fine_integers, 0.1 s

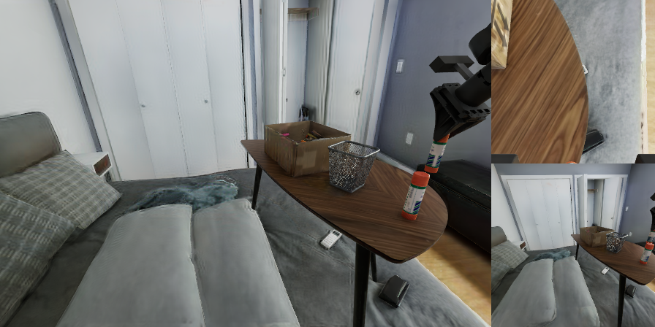R 413 -146 139, 63 -2 -78, -4 -100 -1, 24. Camera 42 482 316, 88 -28 -40, -31 -95 -2
41310,-14571,13856,29562,-669,10423,2351

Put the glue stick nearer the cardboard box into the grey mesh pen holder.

40605,-13952,20280,29594,-783,10318,1304
